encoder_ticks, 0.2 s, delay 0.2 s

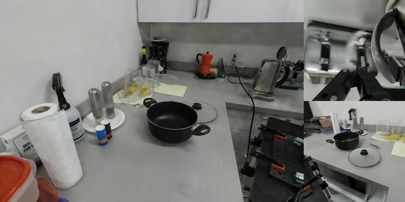R joints -111 39 33 -104 37 172 -72, 117 -769 207, 42 -53 -74, 80 60 2, 41. Camera 254 646 492, 56 -68 -48, -77 -64 1
783,2486,2426,868,2474,4002,1224,41

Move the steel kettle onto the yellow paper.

779,2470,2435,837,2478,4024,1220,54
